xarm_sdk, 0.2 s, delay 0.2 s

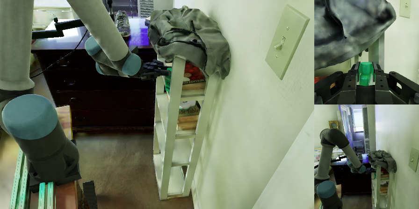R 446 166 141, 74 -66 14, -66 -75 2, 22. Camera 162 -500 600, 26 71 -66, 94 -35 0
arm.set_servo_cartesian([446.2, 166.5, 141.4, 6.3, -82.0, 132.1])
arm.set_gripper_position(217)

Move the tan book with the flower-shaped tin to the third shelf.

arm.set_servo_cartesian([446.3, 166.6, 140.6, 9.0, -82.5, 128.9])
arm.set_gripper_position(317)
